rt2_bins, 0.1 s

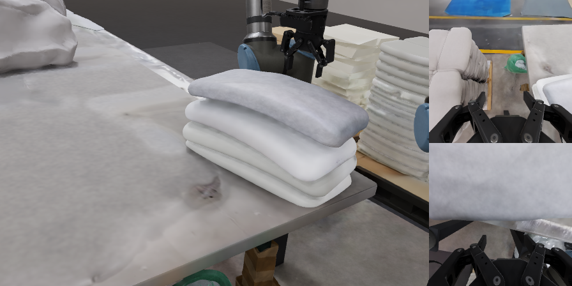R 237 -102 223, 0 0 -100, 23 -97 0, 88. L 373 418 413, 46 1 -89, 1 -100 -1, 88. Camera 1096 674 563, -53 -72 -45, -82 57 5

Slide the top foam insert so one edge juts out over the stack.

0 129 128 123 128 128 128 0 128 128 128 128 128 128 0
